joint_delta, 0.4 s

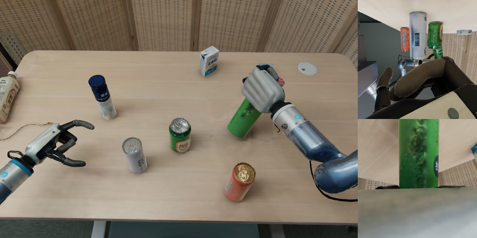R joints 49 -89 -7 -84 -63 77 -96, 489 -232 196, 60 -40 -69, 63 77 10, 66, tips -19 85 126, -35 140 140, -38 86 86, -49 82 73, -63 83 57. L joints -18 -101 14 -37 91 85 -79, 318 258 130, 2 -99 -11, 100 2 0, 96, tips -1 69 138, 7 157 140, 18 81 83, 34 79 73, 50 85 61. Camera 2 0 704, 58 2 -81, 3 -100 0

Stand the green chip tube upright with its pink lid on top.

R494422461620442549408454 L500500500500500500500506t500501500i500499500
